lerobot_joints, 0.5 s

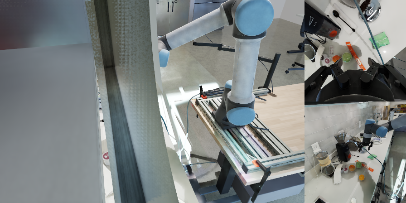R joints -204 -82 111 -128 -84 22, 554 -76 188, 18 3 -98, -71 -69 -15, 85. Camera 631 762 774, -19 -79 -58, -97 24 0
{"j1.pos": -204.3, "j2.pos": -82.3, "j3.pos": 111.5, "j4.pos": -128.2, "j5.pos": -84.3, "j6.pos": 22.3, "grip.pos": 100}

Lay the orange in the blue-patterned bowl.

{"j1.pos": -195.9, "j2.pos": -89.4, "j3.pos": 117.1, "j4.pos": -123.0, "j5.pos": -86.7, "j6.pos": 18.7, "grip.pos": 100}
